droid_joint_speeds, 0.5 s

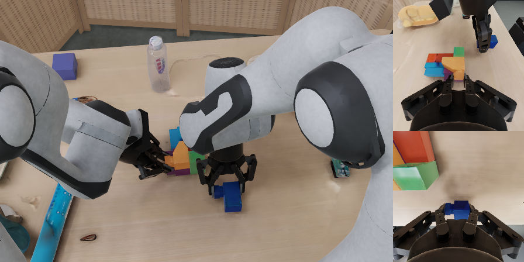R joints 2 15 18 -143 6 136 -27, 336 -96 42, -39 1 -92, -4 -100 0, 55. L joints 27 25 -43 -143 -67 155 98, 422 40 49, 0 -65 -76, -100 1 -1, 23. Camera -152 37 1078, 53 -7 -84, -13 -99 0

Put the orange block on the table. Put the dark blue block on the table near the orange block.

[-0.03, 0.01, 0.03, 0.00, -0.01, 0.00, 0.00, 0.83, 0.00, 0.00, 0.00, 0.00, 0.00, 0.00, 0.00, 1.00]
